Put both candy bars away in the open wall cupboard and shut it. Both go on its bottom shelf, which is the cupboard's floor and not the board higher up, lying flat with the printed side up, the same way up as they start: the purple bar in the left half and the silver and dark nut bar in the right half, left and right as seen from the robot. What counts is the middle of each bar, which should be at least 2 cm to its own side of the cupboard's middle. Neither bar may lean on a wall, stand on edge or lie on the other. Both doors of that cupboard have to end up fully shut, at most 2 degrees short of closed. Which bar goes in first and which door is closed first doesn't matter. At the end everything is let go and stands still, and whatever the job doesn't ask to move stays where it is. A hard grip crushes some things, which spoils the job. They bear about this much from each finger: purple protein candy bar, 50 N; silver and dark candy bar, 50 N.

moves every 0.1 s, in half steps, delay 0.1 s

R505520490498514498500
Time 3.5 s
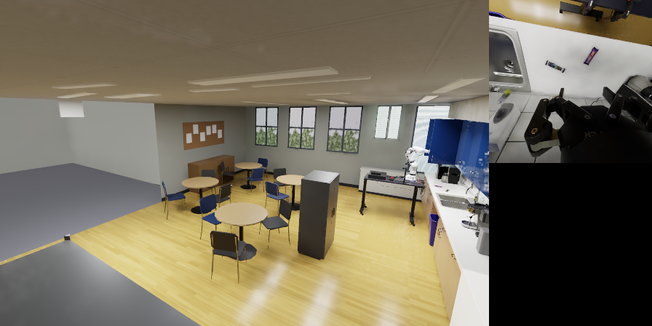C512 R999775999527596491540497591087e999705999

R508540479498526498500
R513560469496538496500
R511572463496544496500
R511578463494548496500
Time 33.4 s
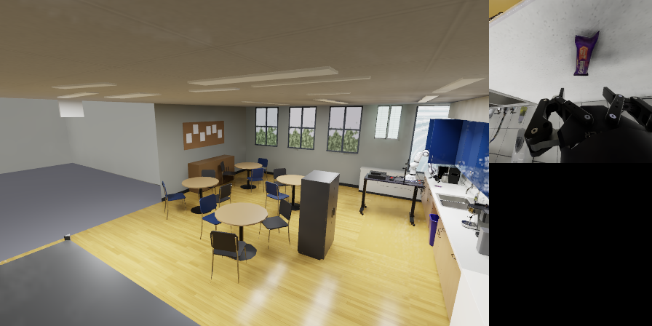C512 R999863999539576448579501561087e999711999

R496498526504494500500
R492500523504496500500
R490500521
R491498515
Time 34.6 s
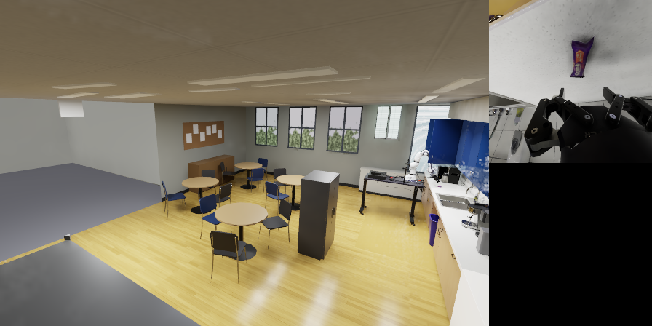C512 R999863999541577451577500563087e999710999

hold
hold
hold
hold
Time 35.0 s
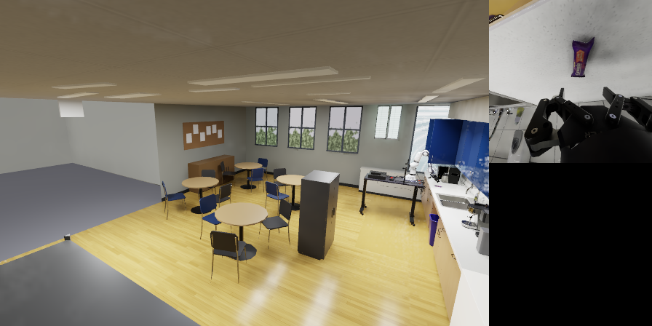C512 R999863999541577450577500563087e999710999

hold
R500524500
R502546498
R502568498
R506584497e528558410
R508574495e518556411
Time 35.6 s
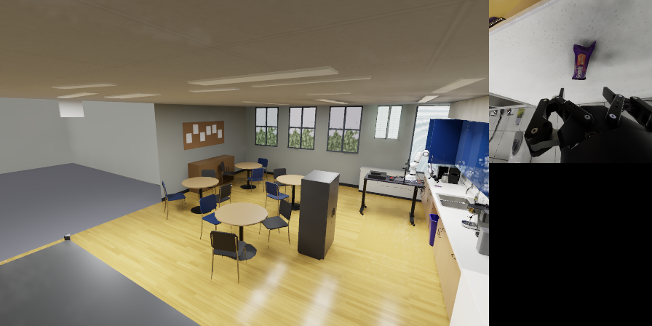C512 R999866999540577450578501563087e999712999

R515572493500502498500
R517564489
R521558490
R521552492e495556417
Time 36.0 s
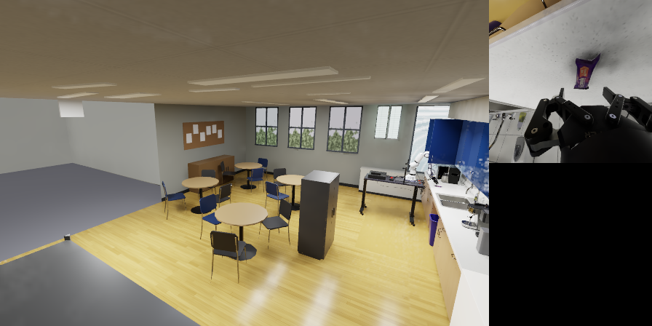C512 R999874999539577449579500561087e999717999

R521546494e487554419
R519542492
R517538489
R519536490
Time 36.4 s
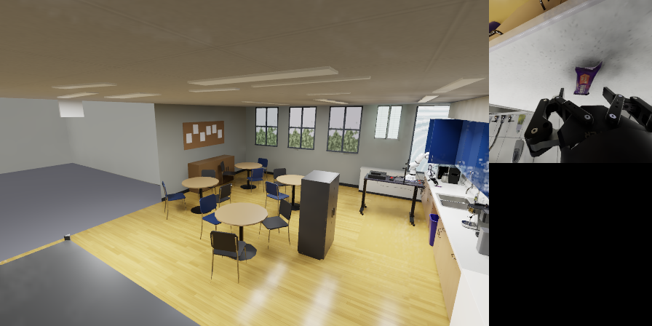C512 R999879999539577449579500561087e999721999

R523532494e483548436
R523528494e479546438
R519524494
R517520491
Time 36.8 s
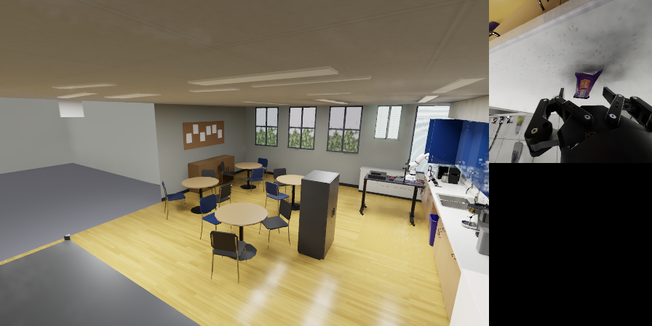C512 R999882999539577450579501561087e999725999

R519514492
R521510494
R521506494
R519506494
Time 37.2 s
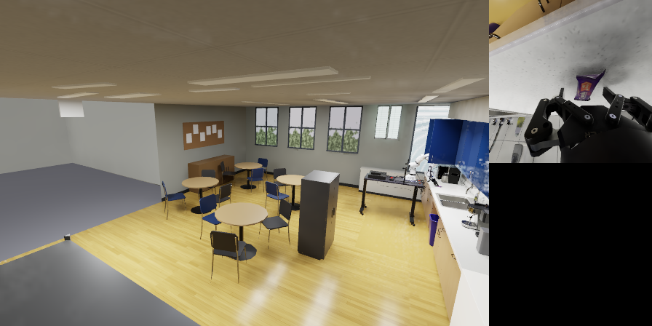C512 R999883999539577450579500561087e999727999

R515508493
R508510495
R504508498
R502504500
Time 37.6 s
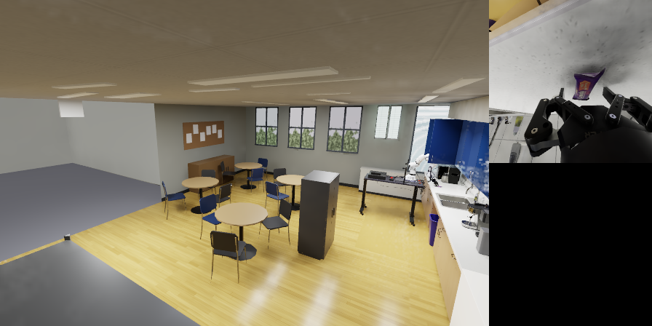C512 R999884999540577449578500562087e999729999

hold
R500496502
R500494500
R498494500
